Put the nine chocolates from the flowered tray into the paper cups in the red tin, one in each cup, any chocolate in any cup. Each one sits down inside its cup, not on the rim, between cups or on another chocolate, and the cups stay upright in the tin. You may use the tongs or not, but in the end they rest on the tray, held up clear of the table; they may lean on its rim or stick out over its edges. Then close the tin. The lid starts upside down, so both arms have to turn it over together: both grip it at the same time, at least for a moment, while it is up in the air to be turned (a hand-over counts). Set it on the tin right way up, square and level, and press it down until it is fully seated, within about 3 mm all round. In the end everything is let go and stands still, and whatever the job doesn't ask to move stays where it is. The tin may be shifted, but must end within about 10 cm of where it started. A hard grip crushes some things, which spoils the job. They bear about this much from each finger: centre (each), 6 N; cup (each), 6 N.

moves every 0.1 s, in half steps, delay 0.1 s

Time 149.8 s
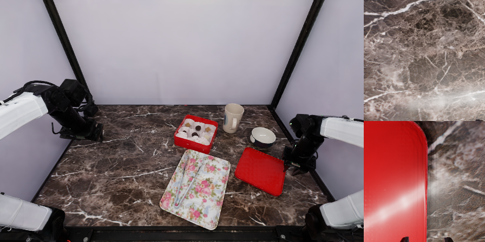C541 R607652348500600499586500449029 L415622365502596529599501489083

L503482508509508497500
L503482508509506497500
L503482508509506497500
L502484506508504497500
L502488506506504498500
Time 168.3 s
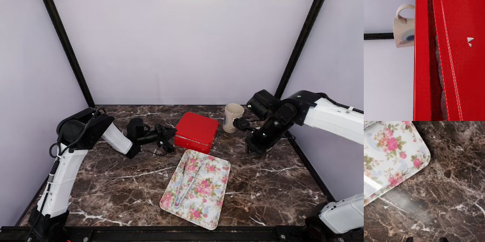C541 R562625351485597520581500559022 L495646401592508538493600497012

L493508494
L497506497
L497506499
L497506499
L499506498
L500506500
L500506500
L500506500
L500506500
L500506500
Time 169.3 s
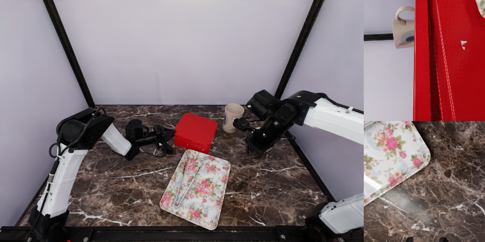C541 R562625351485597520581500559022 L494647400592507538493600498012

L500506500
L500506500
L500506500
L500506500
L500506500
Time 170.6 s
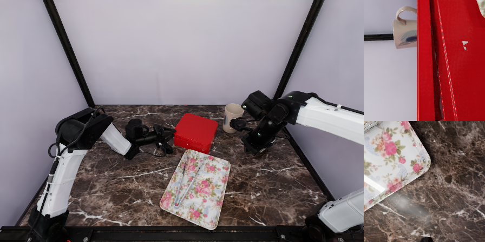C541 R558629357486597518581500559000 L494646399592508538493600498018

R386518653520500514500 L460502483
R384516658521500516500 L449492478
R382514659521500516500 L446456475509504495500
R384514654521500516500 L456428480518506491500
R386516649520500514500 L468412484526506488500
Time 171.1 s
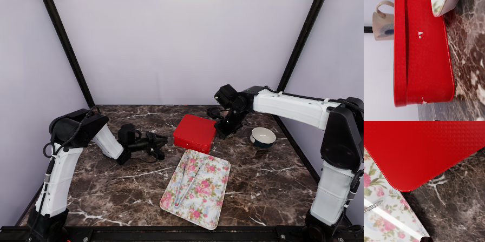C541 R540636383481595525581500559000 L483655395590518540487598485017

R400516633517500513500 L489418493527508488500
R408514619515500512500 L502436493524508489500
R430520588512500508500 L510442498524508489500
R447528564508500505500 L511442500524506489500
R471534532 L509442501524506489500
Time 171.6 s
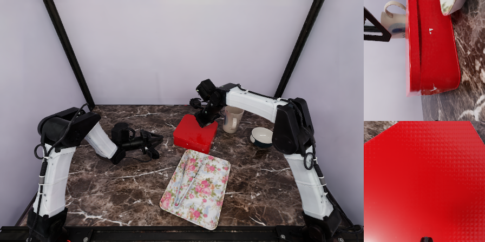C541 R523642406476591534581500559000 L479651394590517539488598485017

R480530520 L509442501526506490500
R485522512501500502500 L509444501524506491500
R487522511498500501500 L508448504523504492500
R488530507495500498500 L506460504519502493500
R490532508494500496500 L504474505513500495500
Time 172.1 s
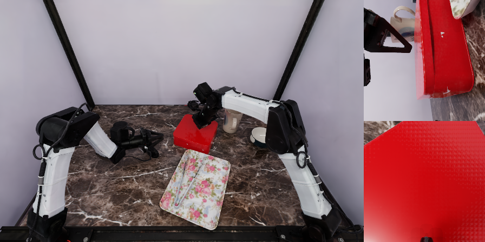C541 R521647408476591533581500559000 L480647393592512538491599491017

R493530505 L502486506508500497500
R494530500 L502494506
R497530497 L501498504
R497530497 L501500504
R497530497 L501500504
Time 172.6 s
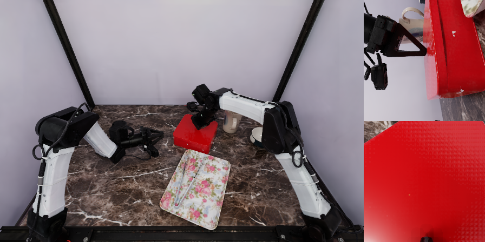C541 R520649409476592533581500559000 L480644393592508538493600496017

R497530497 L501502504
R497530497
R497530497 L501504502
R499530496 L500506500
R500528494 L500506500
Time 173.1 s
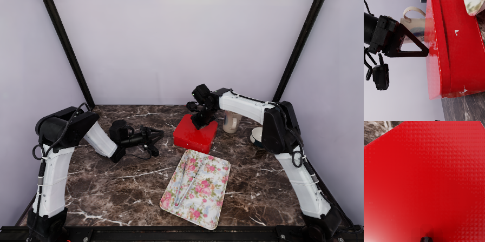C541 R520649410476591533581500559000 L480643394592508538493600497017

R501528491495500498500 L500506500
R503528490494500496500 L500506500
R503528490492500496500 L500506500
R506528487492500495500 L500506500
R506528487492500495500 L500506500
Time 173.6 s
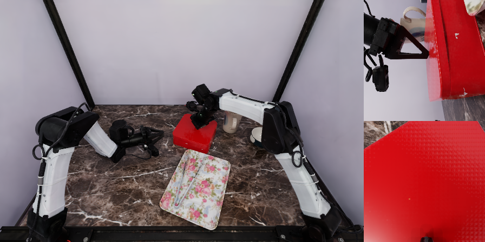C541 R519649411475590535581500559000 L480643394592508538493600497017

R506528487492500495500 L498504501
R506528487492500495500 L498504501
R506528487492500495500
R506528487492500495500
R506528487492500495500
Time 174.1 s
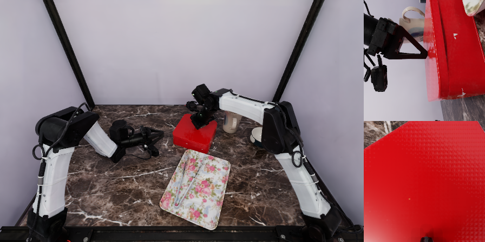C541 R519649411475590535581500559000 L480644394592508538493600496017

R507502485491500493500 L481514501470482498500
R511478483491500493500 L460524500440466494500
R525450480494504496500 L430526479408448493500
R536424476498508501500 L408520459390438492500
R581416449496516500500 L390508445381428491500
R625408422493524498500 L382508439377422490500
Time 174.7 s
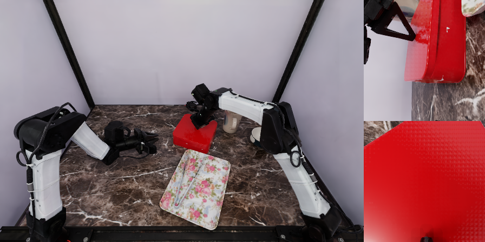C541 R520649409476592532581500559000 L473644390583523550499592460017

R653398407496530500500 L374512436375418491500
R660386420503534503500 L372522430372416490500
R653382431510534505500 L366526430374408489500
R648388433512532504500 L362524432379402489500
R645400431510532503500 L364510433390394492500
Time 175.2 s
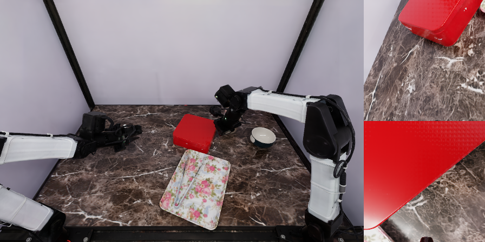C541 R547641389485596525589501546000 L452634381560552561534552422017

R648408426509532501500 L368500425400390494500
R649414424506530500500 L372496419407390496500
R646418421506530500500 L374490419412390498500
R631424428506526500500 L381486431423398499500
R617432431506524498500 L391484436430404500500
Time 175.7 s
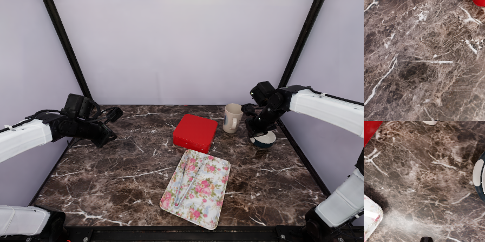C541 R575630376490595529596501528000 L432625372528579555579513441017

R595442439504516499500 L408492447441420501500
R579450447504514499500 L422500456447432500500
R559458457504508500500 L441504466460448502500
R543462465506506500500 L453504477470460500500
R524466474506502500500 L470506483479474501500
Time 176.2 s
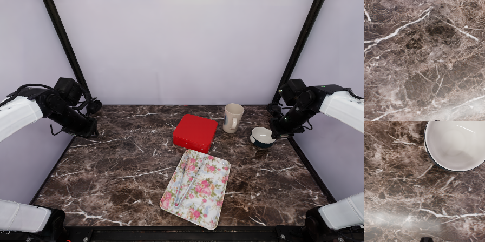C541 R591624369495595531599500515000 L418619367509592539597500476017

R512470481 L479508491485484501500
R507472485 L487510494491490503500
R508472486507500502500 L490510497492492503500
R508472486507500502500 L491508499494494502500
R508470486507500502500 L492506501496494501500
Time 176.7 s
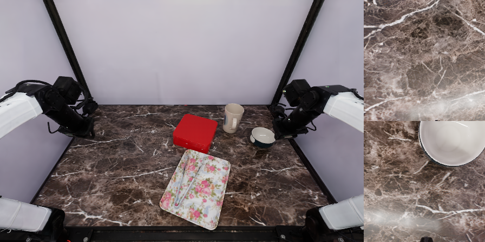C541 R593624368496595531599500515000 L416619365507594534599499483017

R507472489507500502500 L492506501
R502480493 L494502502
R499490498 L496500501
R497496503
R498496505
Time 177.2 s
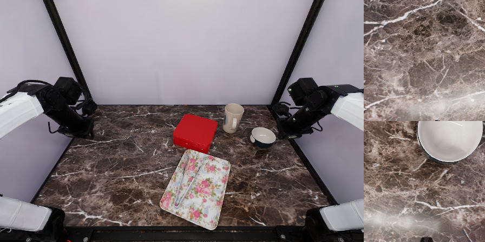C541 R594621365495594533599500515000 L415620365506594533599499485017

R498496505
R498496507
R500496506
R500496506
R500498504
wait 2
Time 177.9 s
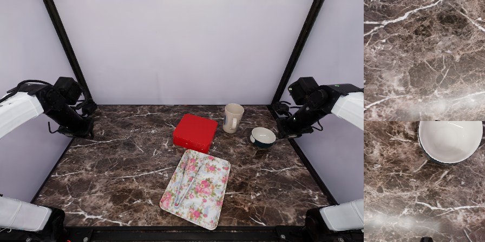C541 R594620366495594533599500515000 L415620365505594533599499485017

hold
R501502502500500500540 L500500500500500500540
R501500502500500500540 L500500500500500500540
R501500502500500500540 L500500500500500500540
R499500503500500500540 L500500500500500500538
R500500500500500500540 L500500500500500500532
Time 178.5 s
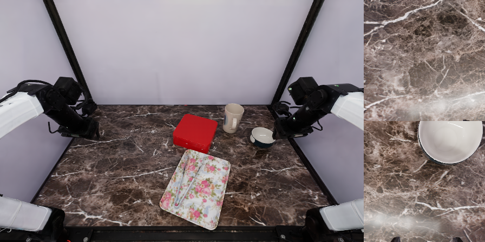C541 R594620366495594533599500515051 L415620365505594533599499485071

R500500500500500500535 L500500500500500500515
R500498500500500500516
R500500500500500500508
hold
hold
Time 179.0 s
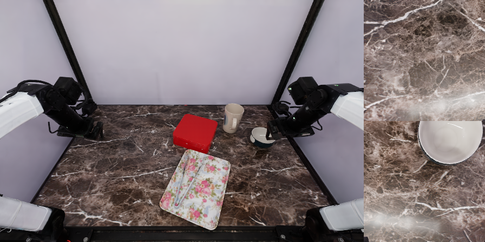C541 R594620366495594533599500515095 L415620365505594533599499485094

hold
hold
hold
hold
hold
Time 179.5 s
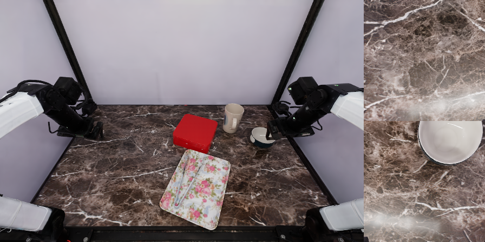C541 R594620366495594533599500515095 L415620365505594533599499485094

hold
hold
hold
hold
hold
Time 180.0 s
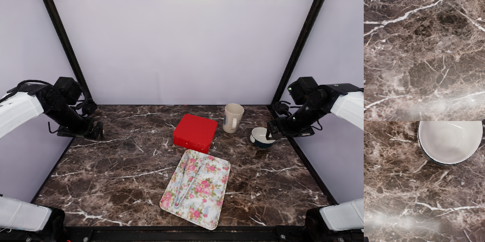C541 R594620366495594533599500515095 L415620365505594533599499485094

done
